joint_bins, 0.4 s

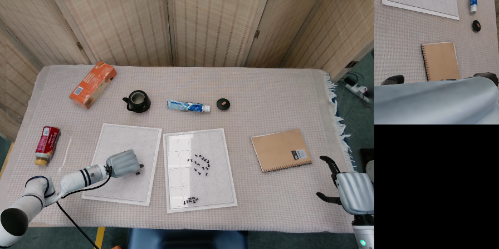R joints 2 -67 5 -88 -88 86 -5, 332 -424 196, 49 42 -77, 85 -5 52, 103, tips -17 69 145, -20 159 147, -29 79 93, -42 84 75, -56 85 63. L joints -52 -93 19 -39 112 63 -16, 412 212 10, -13 -5 -99, 43 -90 -1, 16, tips 6 98 114, 25 117 142, 24 81 82, 39 86 72, 57 83 68. Camera 208 -20 875, 42 1 -91, -2 -100 -2

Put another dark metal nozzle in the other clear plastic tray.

128 128 128 128 128 128 128 255 128 128 128 128 128 128 128 128 128 128 128 128 128 128 128 128 126 128 130 128 128 128 16 128 129 127 128 126 127 128 128 128 128 128 128 128 128 128
